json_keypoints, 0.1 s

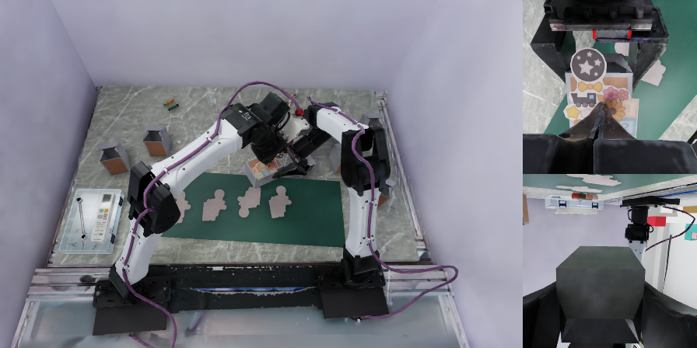R 315 -95 127, -35 75 -57, -91 -42 0, 63. L 307 -88 192, 22 -47 -85, -91 -42 0, 0. Camera -160 24 952, 48 -9 -87, -8 -100 6
{"right": {"points": [356.6, -184.8, 195.7, 352.6, -77.9, 127.4, 277.5, -112.7, 127.4]}, "left": {"points": [281.0, -31.0, 294.1, 298.4, -91.8, 191.6, 316.5, -83.4, 191.7]}}

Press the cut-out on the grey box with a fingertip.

{"right": {"points": [356.7, -185.6, 196.1, 348.0, -80.9, 127.9, 282.9, -111.0, 127.6]}, "left": {"points": [282.7, -32.2, 288.2, 300.9, -94.1, 186.5, 319.0, -85.7, 186.6]}}
